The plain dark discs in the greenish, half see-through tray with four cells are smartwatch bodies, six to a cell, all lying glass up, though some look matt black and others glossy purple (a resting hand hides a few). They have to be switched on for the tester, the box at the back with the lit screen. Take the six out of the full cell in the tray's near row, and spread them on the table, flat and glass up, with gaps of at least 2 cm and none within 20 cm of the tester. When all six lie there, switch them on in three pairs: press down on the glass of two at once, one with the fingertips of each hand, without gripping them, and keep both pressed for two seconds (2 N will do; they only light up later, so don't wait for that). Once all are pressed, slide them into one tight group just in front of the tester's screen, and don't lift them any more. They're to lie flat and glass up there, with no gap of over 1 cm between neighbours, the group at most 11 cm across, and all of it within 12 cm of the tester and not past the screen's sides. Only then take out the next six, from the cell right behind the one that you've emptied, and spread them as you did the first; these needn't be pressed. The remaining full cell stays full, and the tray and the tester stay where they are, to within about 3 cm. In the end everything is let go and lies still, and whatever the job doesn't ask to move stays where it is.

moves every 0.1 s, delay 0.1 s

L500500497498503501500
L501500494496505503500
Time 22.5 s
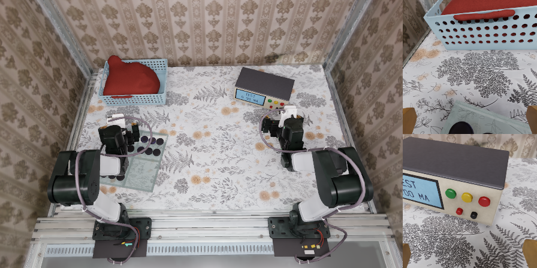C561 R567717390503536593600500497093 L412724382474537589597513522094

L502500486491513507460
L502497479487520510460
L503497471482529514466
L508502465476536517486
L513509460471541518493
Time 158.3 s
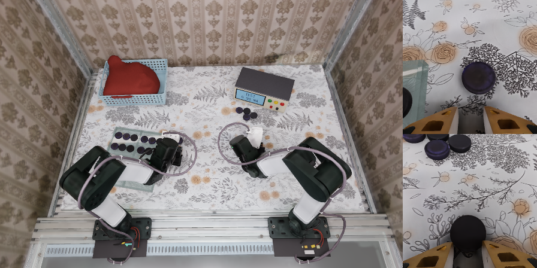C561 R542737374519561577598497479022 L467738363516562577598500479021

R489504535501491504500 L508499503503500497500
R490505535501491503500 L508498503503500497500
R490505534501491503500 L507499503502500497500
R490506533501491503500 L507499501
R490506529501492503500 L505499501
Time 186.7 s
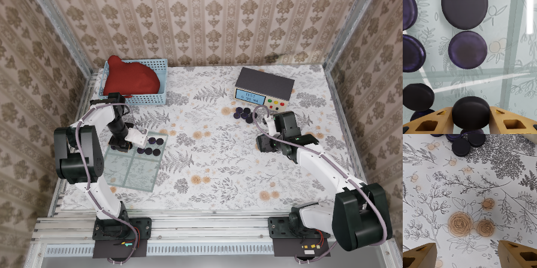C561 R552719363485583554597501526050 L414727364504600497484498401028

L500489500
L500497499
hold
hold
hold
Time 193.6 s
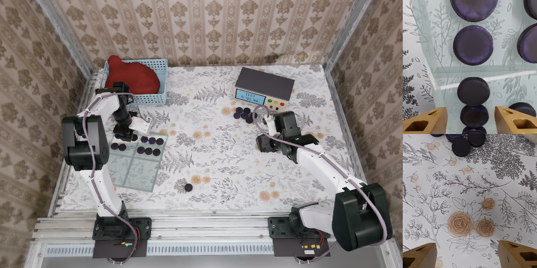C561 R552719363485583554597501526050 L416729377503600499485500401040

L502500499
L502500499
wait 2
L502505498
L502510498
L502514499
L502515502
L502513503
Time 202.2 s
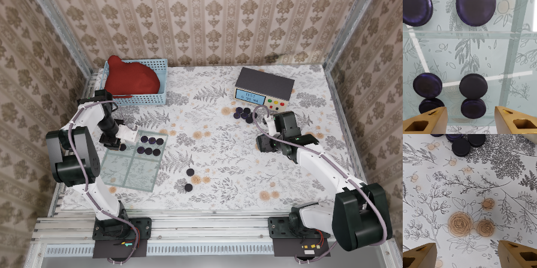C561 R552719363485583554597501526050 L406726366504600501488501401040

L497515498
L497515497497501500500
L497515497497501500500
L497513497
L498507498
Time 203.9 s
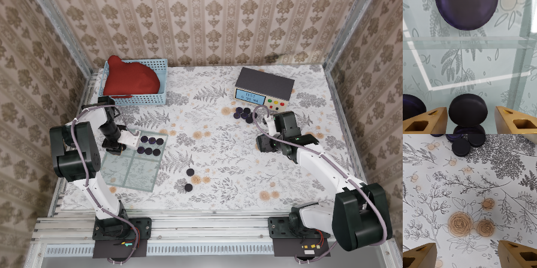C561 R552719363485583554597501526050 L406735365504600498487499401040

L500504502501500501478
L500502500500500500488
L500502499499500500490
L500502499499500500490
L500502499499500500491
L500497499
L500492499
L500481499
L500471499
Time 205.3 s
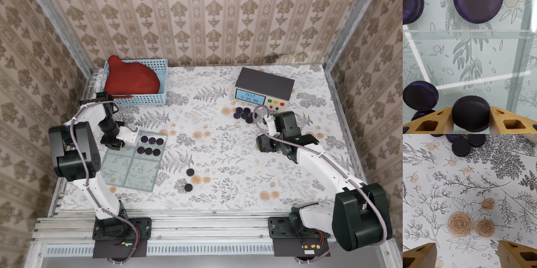C561 R552719363485583554597501526050 L406730366504600497487497401028

L501478498
L500478499
L500478500503500501490
L500480500503500501490
L500488500
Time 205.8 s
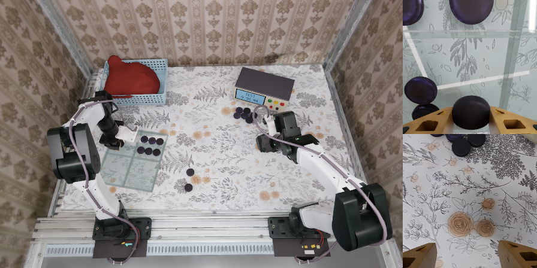C561 R552719363485583554597501526050 L406727365504600498487499401028

L500496499
L500502498
L500502500
L500502501
L500502501
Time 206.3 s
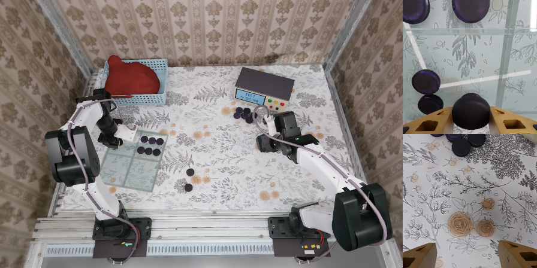C561 R552719363485583554597501526050 L406724365504600499487499401028

L500502501
L500502501
L500502501
L500502501
L499502501
L499502501
L506502500
L514502498
L533502495
L552502491
L571502485
L579499484501496500490
L582497485503494500490
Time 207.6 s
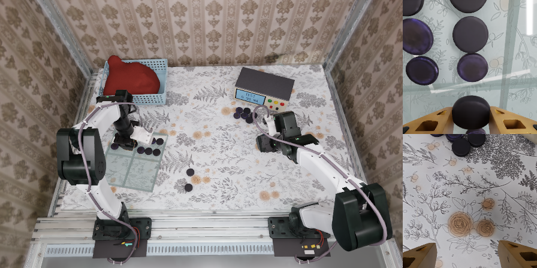C561 R552719363485583554597501526050 L427725362503600496481497402028

L582497485503492500490
L581498485503491499490
L581497488503491499490
L575501492502491499490
L567508491499491500490
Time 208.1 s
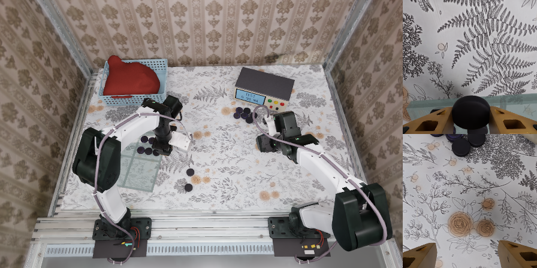C561 R552719363485583554597501526050 L463723357504600501480502402028

L546520491498491501490
L530527493498492502490
L514534496499493501490
L509538502501494500490
L506534504502496499490
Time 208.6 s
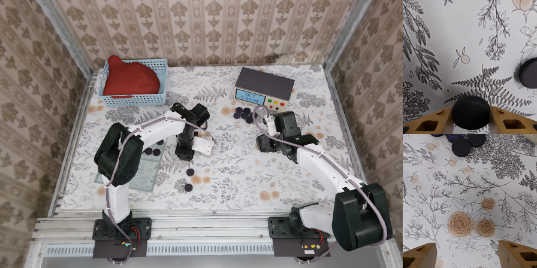C561 R552719363485583554597501526050 L475730353502600498485498401028

L504530502
L505521502501499499514
L504515502501499498513
L503503501501499499509
L502493500
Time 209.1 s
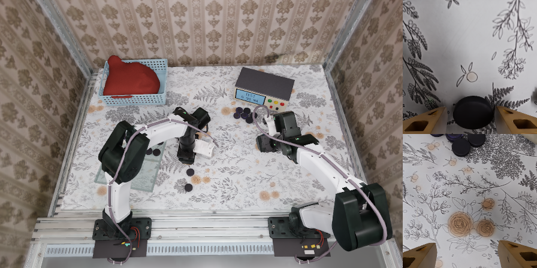C561 R552719363485583554597501526050 L476736354502600498487499401040

L500474500
L499455500
L487456504
L472464505
L449479509
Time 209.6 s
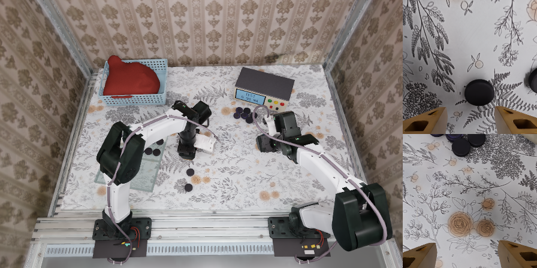C561 R552719363485583554597501526050 L475726356503600500488500401040

L432490517499502501500
L420497519499504501500
L417498519499506501500
L419497520499508500500
L421496521500509500500
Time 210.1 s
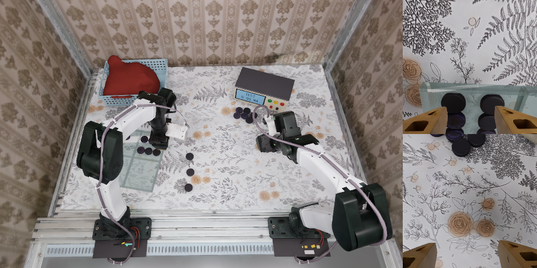C561 R552719363485583554597501526050 L445724367503600499494499400040

L423497520500510500500
L424496522500510500500
L434498521500510500500
L442503518498510500500
L462511507496510500500
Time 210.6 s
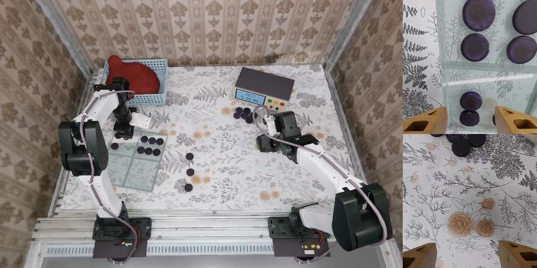C561 R552719363485583554597501526050 L414721377503600503492503400040

L477514502496508500500
L491519498496507499500
L496523498497505499500
L497523499498503499500
L497522499
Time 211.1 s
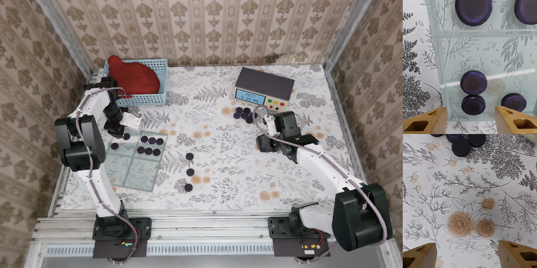C561 R552719363485583554597501526050 L409724378503600500486500401040

L497519499
L497516500
L497514500
L498513499
L498513499
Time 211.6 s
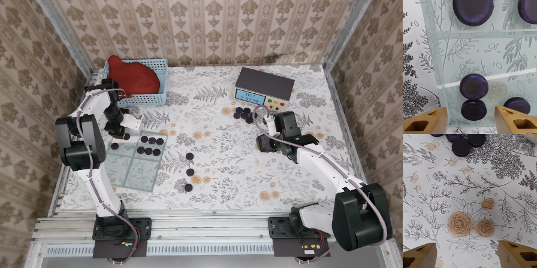C561 R552719363485583554597501526050 L408726378503600500485500401040

L498513499
L498511499
L499507499
L500502500
hold
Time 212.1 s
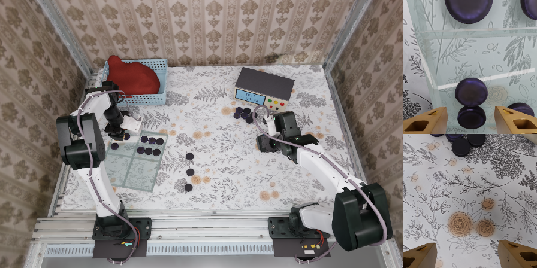C561 R552719363485583554597501526050 L408730378503600499484499401040

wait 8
L502505499
L502510499
L502514499
L502515502
L501514503
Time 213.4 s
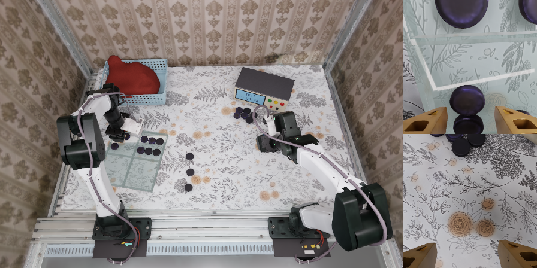C561 R552719363485583554597501526050 L408732377504600498484499401040

L501514504
L501510503500500500478
L501507503500500500478
L501505502500500500489
L502505502500500500490
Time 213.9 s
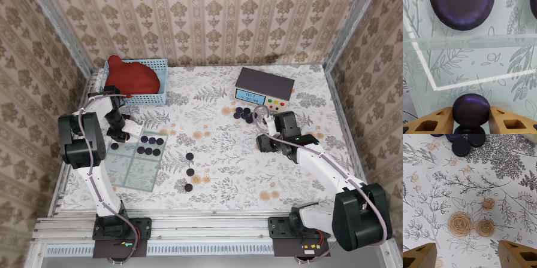C561 R552719363485583554597501526050 L408735377504600498484499401029

L502505502500500500490
L501504502500500500490
L501499502
L501494502
L501483502
L501473502
L501467502
L502465498
L502472494
L502477492
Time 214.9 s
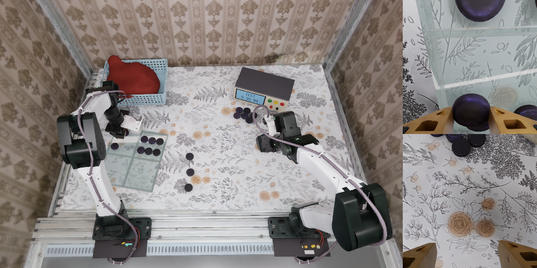C561 R552719363485583554597501526050 L408730380504600500484500401029

L502480493
L502481495
L502481496
L502481497
L502483497
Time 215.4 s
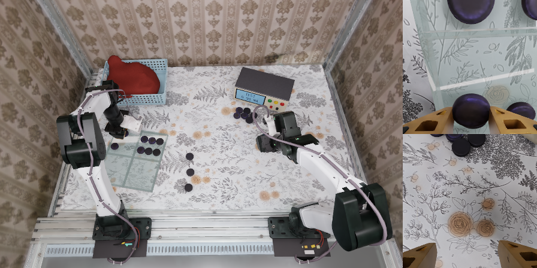C561 R552719363485583554597501526050 L408729378504600497484498401028

L501485498
L501489499
L500495500
hold
hold
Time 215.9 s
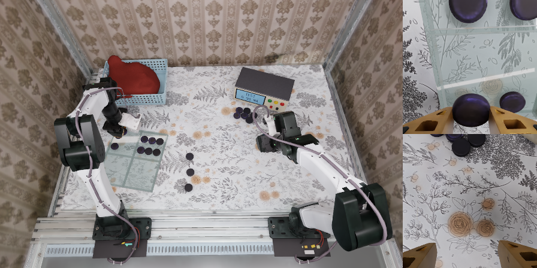C561 R552719363485583554597501526050 L408724378504600498484499401028

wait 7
L504501495
L509501491
L520501477
L532500467
L545498457
L551498454504499501490
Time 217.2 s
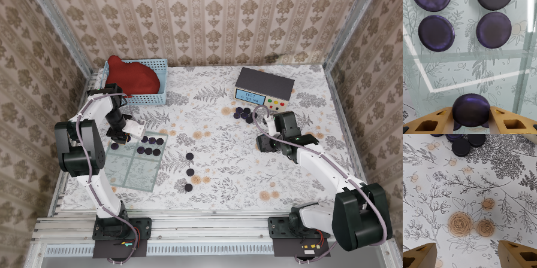C561 R552719363485583554597501526050 L416725366504600495482495402028

L553500451505497501490
L553501450504496500490
L553502450504495500490
L553502450504494500490
L553503449503493500490
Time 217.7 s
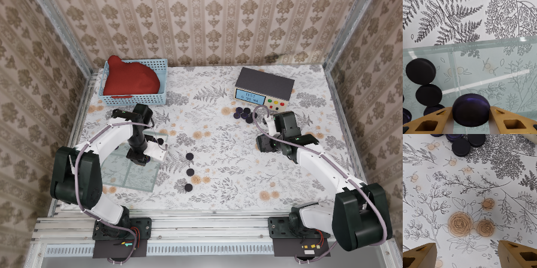C561 R552719363485583554597501526050 L439723342503600496477497403028

L551504448503491500490
L544508455502490500490
L538511461502490500490
L525521476502489500490
L518529487503491499490
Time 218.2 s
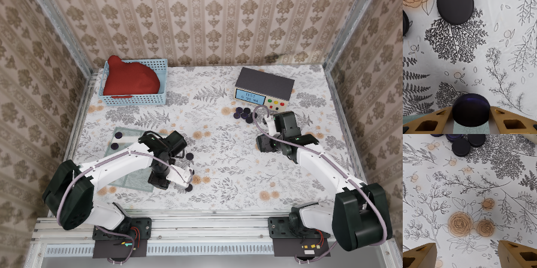C561 R552719363485583554597501526050 L457725322501600497477497403028

L510535497503492499490
L508537503503494499490
L507532506503497499490
L507525507503498498490
L507517507503499498514
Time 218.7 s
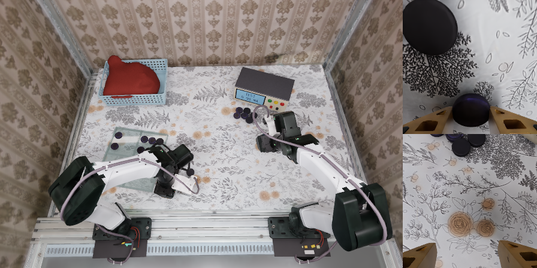C561 R552719363485583554597501526050 L458734319501600497484497401028

L506513506503499499512
L503501504502499500508
L501490502
L499471503
L498453504
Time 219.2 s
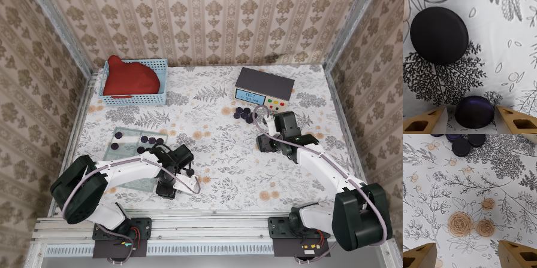C561 R552719363485583554597501526050 L459734320502600498485499401040

L486458512
L471473517500499502500
L447492526497498505500
L436499536497500504500
L432499544499502502500
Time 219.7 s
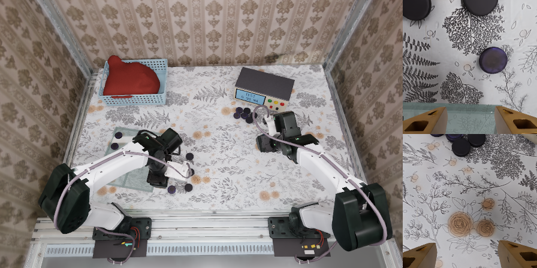C561 R552719363485583554597501526050 L451723328504600500493501400040

L432499547500505501500
L433499549499508501500
L433502550498509502500
L433504550498509501500
L433504550498508501500
